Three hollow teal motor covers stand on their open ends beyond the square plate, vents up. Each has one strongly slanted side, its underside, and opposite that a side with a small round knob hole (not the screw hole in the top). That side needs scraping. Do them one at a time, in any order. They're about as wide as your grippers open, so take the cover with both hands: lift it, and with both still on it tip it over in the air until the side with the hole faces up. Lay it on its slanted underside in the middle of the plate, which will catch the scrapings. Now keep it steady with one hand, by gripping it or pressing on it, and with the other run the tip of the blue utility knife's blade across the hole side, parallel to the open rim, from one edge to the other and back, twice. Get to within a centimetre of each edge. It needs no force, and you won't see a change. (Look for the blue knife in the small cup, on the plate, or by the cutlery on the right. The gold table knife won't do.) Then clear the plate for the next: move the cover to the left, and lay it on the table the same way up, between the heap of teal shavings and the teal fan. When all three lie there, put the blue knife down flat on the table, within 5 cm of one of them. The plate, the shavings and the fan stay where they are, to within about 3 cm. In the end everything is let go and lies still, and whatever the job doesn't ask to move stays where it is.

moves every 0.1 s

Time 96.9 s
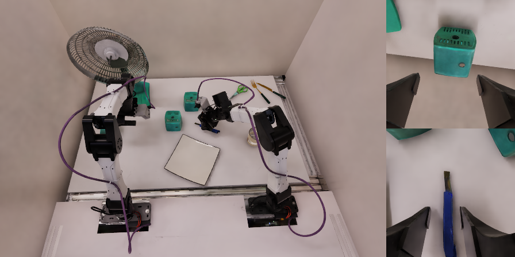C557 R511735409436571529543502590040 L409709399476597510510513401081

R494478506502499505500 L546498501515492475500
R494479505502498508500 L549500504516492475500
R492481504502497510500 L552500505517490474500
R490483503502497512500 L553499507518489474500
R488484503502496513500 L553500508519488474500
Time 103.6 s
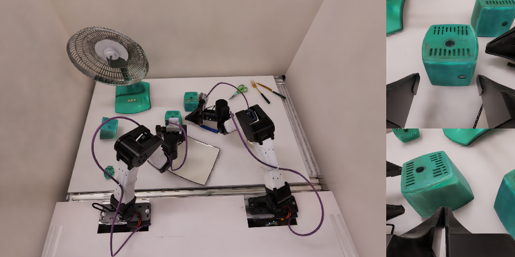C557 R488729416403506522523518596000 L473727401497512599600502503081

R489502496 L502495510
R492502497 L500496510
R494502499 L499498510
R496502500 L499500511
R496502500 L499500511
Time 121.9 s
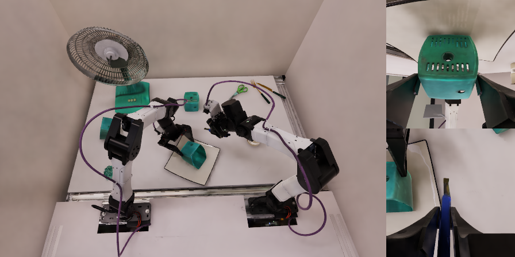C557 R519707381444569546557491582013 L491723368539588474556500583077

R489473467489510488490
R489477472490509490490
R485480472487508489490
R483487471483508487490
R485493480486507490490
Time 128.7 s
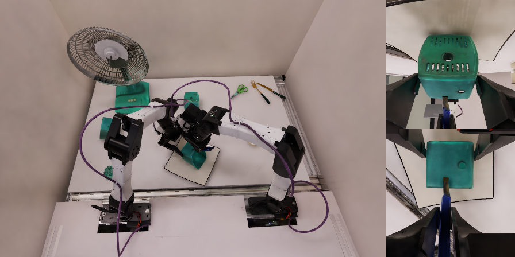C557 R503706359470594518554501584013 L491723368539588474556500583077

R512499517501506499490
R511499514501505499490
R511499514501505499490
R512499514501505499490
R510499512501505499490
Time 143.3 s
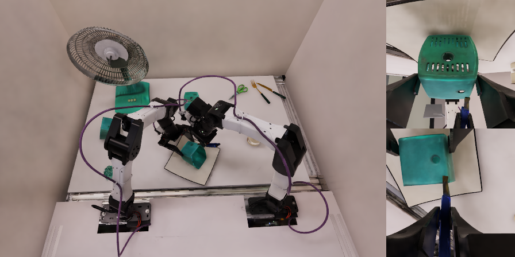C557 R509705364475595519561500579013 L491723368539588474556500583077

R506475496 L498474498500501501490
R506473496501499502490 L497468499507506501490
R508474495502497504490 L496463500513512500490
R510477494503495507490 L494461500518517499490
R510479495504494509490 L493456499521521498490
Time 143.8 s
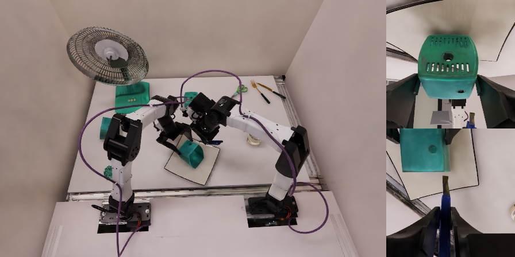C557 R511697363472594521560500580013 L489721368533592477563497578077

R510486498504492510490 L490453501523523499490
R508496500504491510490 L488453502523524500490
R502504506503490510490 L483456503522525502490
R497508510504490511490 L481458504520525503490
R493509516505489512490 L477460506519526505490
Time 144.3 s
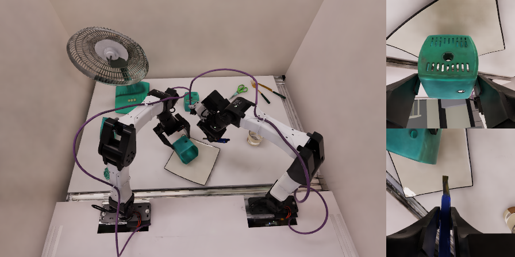C557 R516696365462590523555502583013 L483712370524597491581485556077

R491510519505489513490 L474461508518527506490
R488510523506489514490 L471462511517527507490
R486510525506489514490 L468463513516527508490
R485512526506489513490 L464465517514527509490
R484513526505489513490 L461470520513526511490
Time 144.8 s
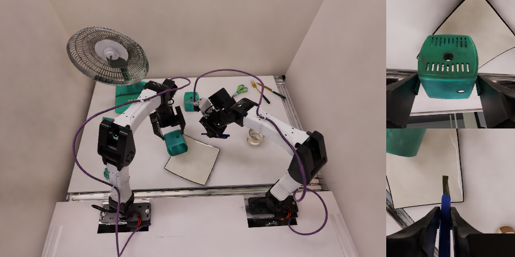C557 R515699373451584525550503587013 L475705376513599502596487527077

R483517526504490511490 L460475522510527513490
R483523526503490510490 L460483523507527514490
R483526525503490509490 L460488524504527515490
R483525524503490509490 L459490525503527516490
R483523525503490510490 L459490525503527516490
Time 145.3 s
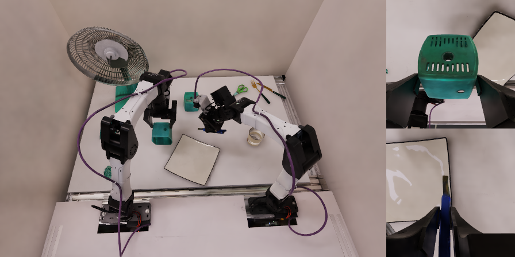C557 R512705383443578525544504590013 L462703386498600508600502497077

R483522525503490510490 L460490526502527516490
R483522525503490510490 L462492525500527515490
R484522524503490510490 L463493526499527515490
R483521524504490510490 L464495524498527515490
R483519525504490511490 L465496522497527515490
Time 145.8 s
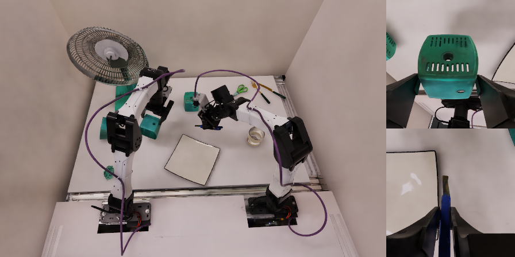C557 R510713392437574523539505592013 L450705396483598509592519467077

R482518526505490511490 L467496520496527515490
R482517526505490512490 L469497519495527514490
R482514527506490512490 L472498517494526513490
R480510528507490513490 L474498516494526513490
R479508530508490514490 L476498515494526512490
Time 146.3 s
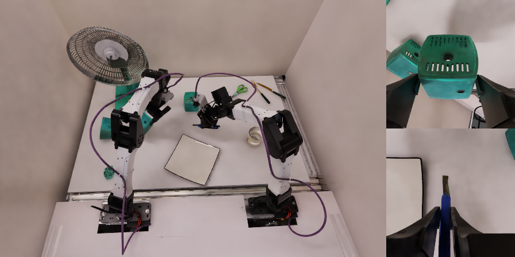C557 R507723400431570520534506594013 L441710401470595507574528439077

R479507531508489515490 L478499515494526511490
R480507530509489516490 L480501512492526510490
R481508528509488516490 L480506510490526511490
R482508524509488516490 L482508507489526510490
R481506522509488516490 L484509505488526510490
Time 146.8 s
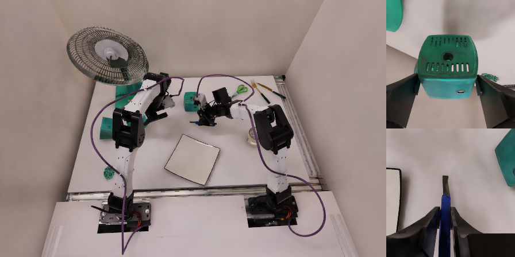C557 R504730409423561518527506596013 L436714404462592507549527417077

R482505519509488516490 L486507504488526508490
R484504516509488516490 L488505504488527507490
R487504512509488515490 L491504503487527506490
R489505508508489514490 L492503502487527506490
R491504505507491511490 L495500501487526504490
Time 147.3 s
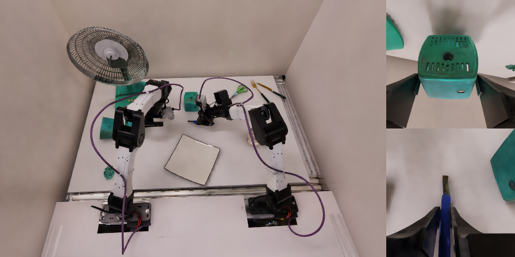C557 R502735414416552516521504598013 L432721403456590502521512403077

R492504502505492509490 L496500500487526504490
R493506499504493507490 L497498500487525503490
R494508497503494506490 L498496501488523502490
R495508496502494505490 L499492502492518501490
R496507495501495505490 L500491502496512500490
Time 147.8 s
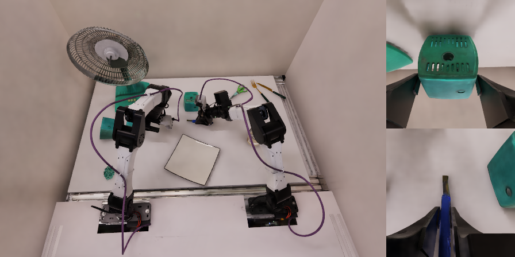C557 R501736415414548516519501598013 L430725403454589499497497400077

R497506494501495505490 L500494501498507500490
R497505494501495504490 L501496500499504499490
R497506493500495504490 L501498499
R497507492499495504490 L502498499
R498507493499495503490 L503498499500501497490
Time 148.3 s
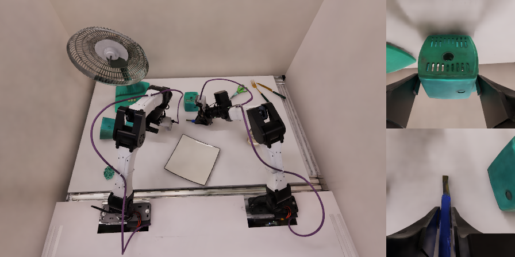C557 R500737415412546515517500599013 L430725403451587500492496400077

R499507494499496502490 L504497499500501496490
R500503496 L504497499500501496490
L504497499500501496490
R500498500 L504497499500501496490
R500498501 L503497499500501496490
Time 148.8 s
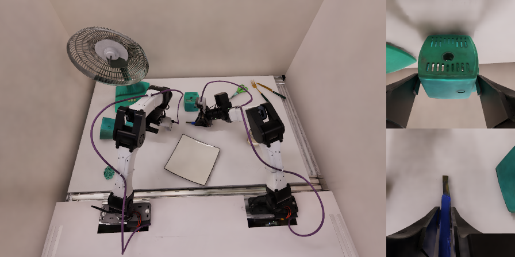C557 R500738413411545511513502599013 L430725403451587500492495400077

R500498501 L503497499500500496490
R500498501 L504497499500500497490
L503497499501500497490
R500498501 L503497499501499497490
L502498499
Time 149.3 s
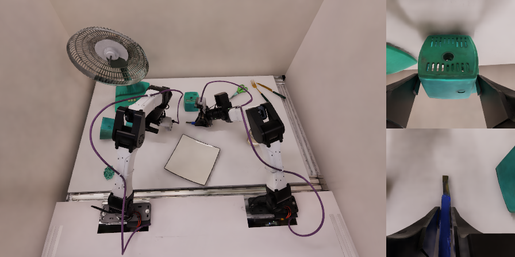C557 R500738413411545511513501599013 L431725403453588500491496401077

R500498501 L501498500
L499498500
L499498500
L499498500
L499498500
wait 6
R500498501
R500498502
R500498502501501500528 L499498500500500500514
R500498502501501500528 L499498500500500500505
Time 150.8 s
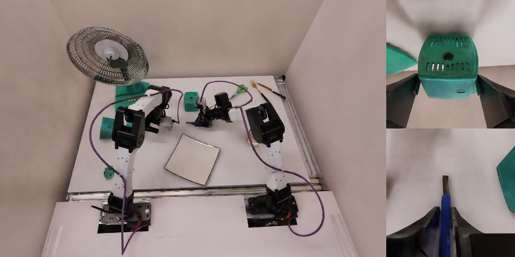C557 R500738413411545511513502599026 L431725403455589500491496400079

R500498502501501500525 L500498500500500500505
R500498502 L498498501
R500498502 L497497501
R500498501 L497497501
R499498501 L498497501
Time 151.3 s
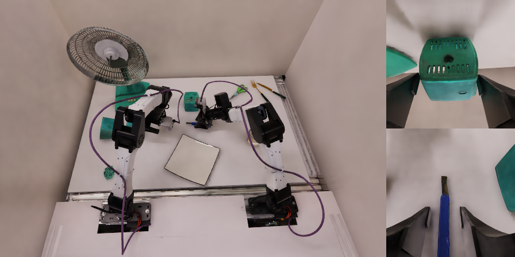C557 R500738414412545512514501599040 L432726403456590500491495400081

R500497500 L503484500
R500496499 L509472498500499502500
R500493498 L516468501506496496500
R500491498 L521471501511493491500
R500490498 L524481498513491486500
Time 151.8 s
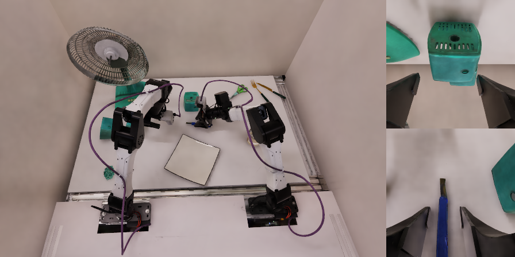C557 R500736414411544513514499599040 L434716404459591504496503400081

R500491497 L527484500515489482500
R501493496 L531489503517488480500
R501493495496500499500 L534495505518488479500
R502489497496500499500 L537502506518488479500
R503485498496500500500 L541504509518488478500
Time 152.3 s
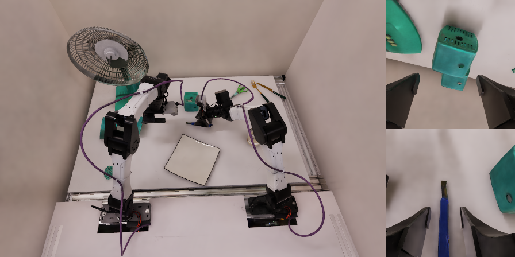C557 R500734414411545513514500599040 L441709404475595519514522404081

R505481502497501502500 L544505513520488478500
R506478505497502504500 L546506516521488477500
R509479508497503506500 L547508517521488477500
R510480508496504507500 L548508519522488477500
R509481508496503508500 L550509522522488476500
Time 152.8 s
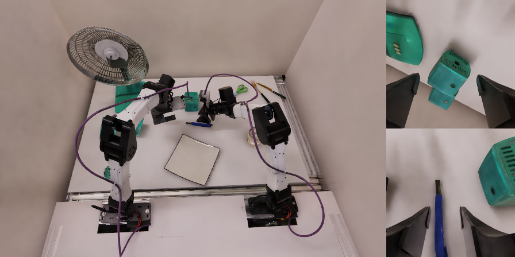C557 R504729417411543517520502598040 L453710406490593536534537414081

R509481508496502508500 L551509523523488476500
R509482508497501509500 L551509524523488475500
R509483509497501509500 L551509524524488475500
R508483511498501509500 L551508525524488475500
R508484512498501509500 L551507526525488475500
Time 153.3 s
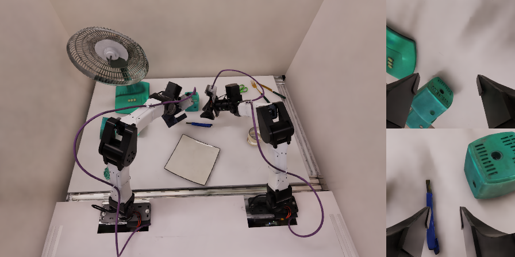C557 R509725422410537522526506597040 L466715409503584554555544429081

R506485513498500509500 L550505526525487475500
R506486515498500509500 L548504526526487475500
R505490517498499509492 L545502525526486475500
R505497517497499509492 L542502525526486475500
R505505517496499508487 L539502524526485475500
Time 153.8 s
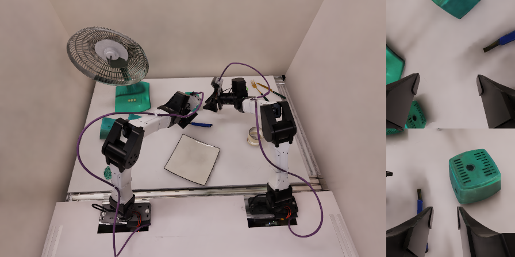C557 R512717429408528526529506596032 L480719414511567573574544449081

R504514516495499508492 L537504523525485475500
R504518516494499507486 L534507521524485476500
R503518516494498507491 L531512519523486477500
R502516518495498507486 L527512516523486477500
R501516518496498508492 L523509514523486477500
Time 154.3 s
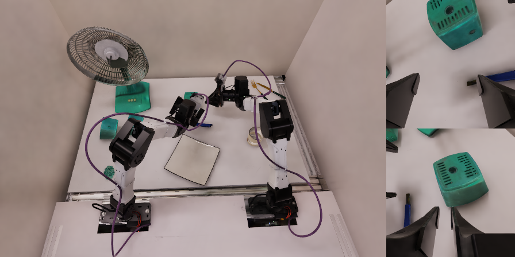C557 R515718437406522528530509595012 L489721419511546588589535471081

R500519517495498508491 L520504513523485476500
R499521516495497508500 L517500512523485476500
R499522516495497507492 L514498510523485476500
R498521516496496507500 L510500508523486476500
R498522515496496508500 L507504506522486477500
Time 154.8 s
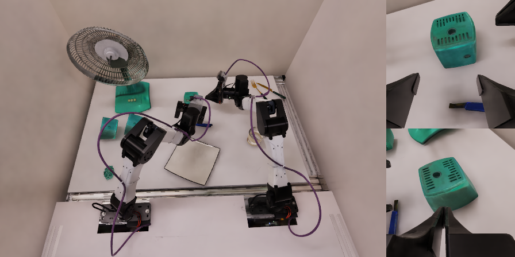C557 R514720444405514527529512595000 L494720424503523597598518493081

R497524514496495508500 L505507504520487478500
R497526510496495507500 L504510508515491484500
R496526506496495506500 L503509512511494489500
R497523503496495505500 L503506515508497492500
R497519501497496504500 L506501513507499493500
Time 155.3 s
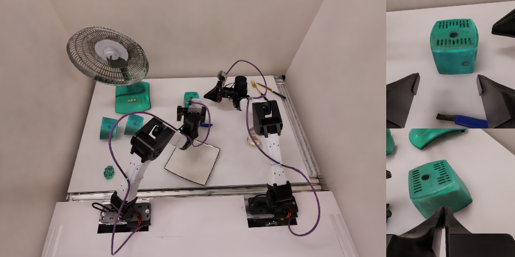C557 R513723449403507524525515596000 L495724427497512599600507503081

R497518500497497502500 L504501513506499494500
R496519499496497501500 L502504512505500495500
R495521499496498501500 L501508513504500496500
R494524499496498501500 L501510512503500497500
R494527498495498500500 L502510512503500497500
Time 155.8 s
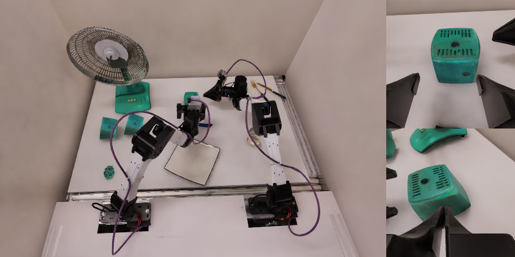C557 R513723450403504524524514596000 L494723430495509599600505505081

R494528499495498500500 L504510512503501497500
R495525499495498500500 L504510509503501498500
R495524498495498500500 L504512506502502498500
R495523496495498500500 L504512503
R495523496495498500500 L504511502502502498500
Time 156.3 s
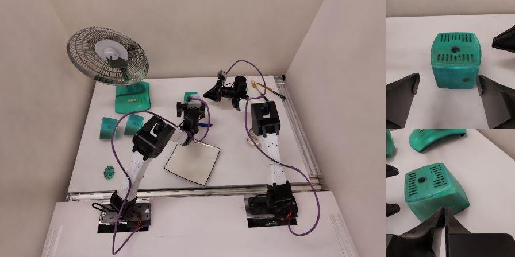C557 R512724451403504524524514596000 L494723433494508599600504506081

R495523496495498500500 L504511502502502498500
R495523496495498499500 L504511502
R496522495495498499500 L504509502
R496515495496498499500 L503503502502501498500
R496505496 L503495502503501498500
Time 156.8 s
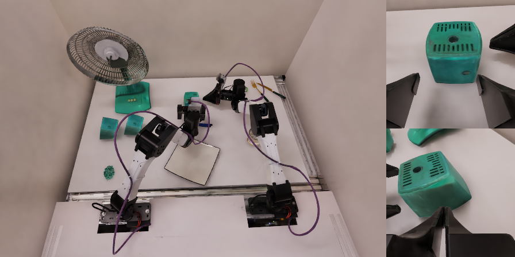C557 R512730450403506523523518595000 L495728433496509599600505504081

R497499498 L502490502503500498500
R498497499 L501493501
R500498500 L500497500
R501498501
R501498501
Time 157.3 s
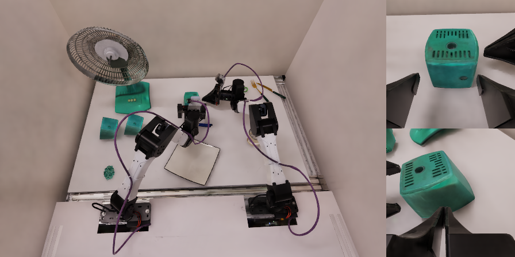C557 R511730449403506522522519595000 L495725433496507600600502504081

R501497501
R501497501
R501497501
R501497501
R501497501
R501497501
R501497501
R501498501
R501498501
R501498501
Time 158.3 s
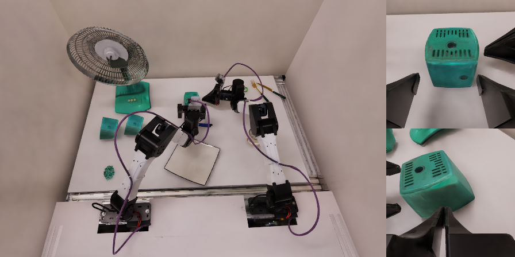C557 R511730449403506522522519596000 L495726433496507600600503504081

R501498501
R501498501
R501498501
R499498500 L501498500501500499500
R497499499 L502498500501500498500
R494499498501501501500 L503498500
R492500496 L504498501501501497500
R492500496 L504498506501501497500
R493502496 L504498510501501497500
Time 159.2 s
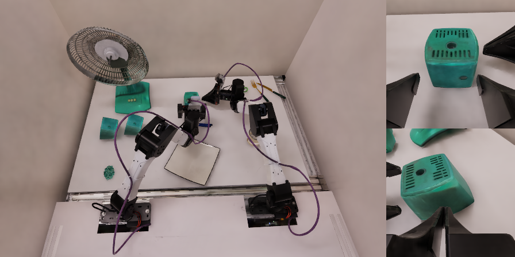C557 R510729450402505521522516596000 L496725434496507600600502504081

R494504496 L503499512
R496505496 L500505509
R496505496 L498512508
R497505496 L498516509
R497505496 L499516510
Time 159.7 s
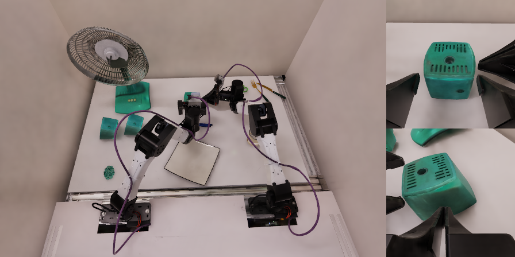C557 R509730449402505521522517596000 L496721437495504600600500505081

R497502498 L499517511
R499498500 L499518508497501501500
R500497501 L500518505497501501500
R501497501 L500518503497502501500
R501497501 L500517501497502500500
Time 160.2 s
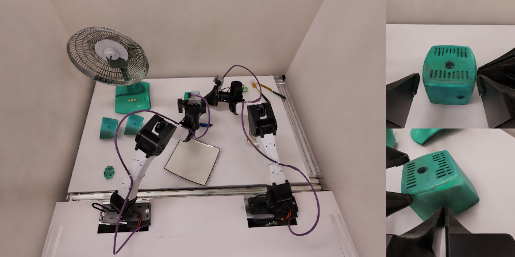C557 R509731448403505522523519596000 L496721439495504600600500505081

R501497501 L500517501
R501497501 L500517501
R501497501 L499516501
R501497501 L500511501
R501497501 L500504501
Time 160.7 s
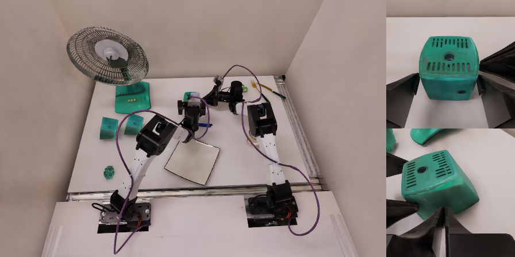C557 R509731448403505522523519596000 L496726439496507600600500504081

R501497501 L501498501
R501497501 L501496500
R500497500 L500496500
R500498501 L500496500
R501499501 L500496500
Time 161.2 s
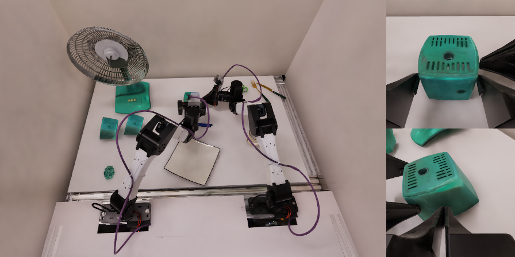C557 R509730448403505522523518596000 L496727439497507600600500503081

L500497500
L500496500
L500496500
L500497500
L500497500
L500497500
L500497500
L500497500
L500497500
L500497500
L500497500
L500497500
L500497500501500500473
L500497500501500500473
L500497500501499500478
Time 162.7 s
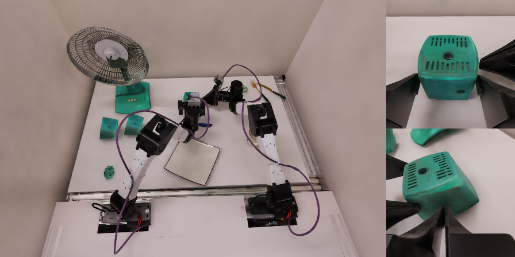C557 R509730448403505522523519596000 L496726439497507600600500503077

L500497500501500500478
L500498500501500500478
R489499500 L501498500
R479499500
R480487499 L499487498
R481478496499501500500 L497476495
R484470488 L495467487498500502490
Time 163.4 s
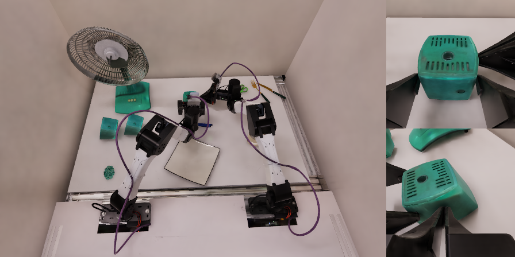C557 R506727449403505523524517596000 L495725439495507600600500505077

R485458482 L495459478496500502490
R484458475500500500500 L495461473492499502490
R484466473501501500500 L494472470488498503490
R485482471 L496487468483498503490
R485494470498501499500 L496500466480499503490
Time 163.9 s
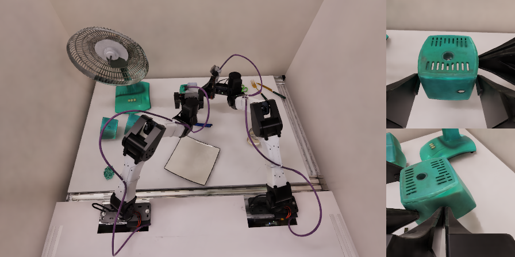C557 R502709443403504525525514596000 L492706433492511599600500508077

R485499469 L497501467480499502490
R484497468499501499500 L497495468482498501490
R484494467 L497494467483498500490
R485491467501501499500 L497492467483497499490
R485491467 L498492467484497498490
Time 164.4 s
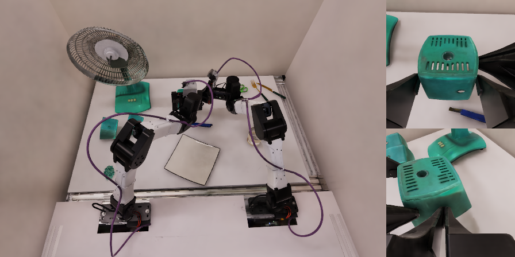C557 R499707433404507527528517595000 L489701424488528595599503511077

R486492467 L498493466483497498490
R486494466 L498496465483497498490
R486496465502499499500 L498497464483497498490
R486497463 L499499462482497497490
R487497463 L499499461482497496490
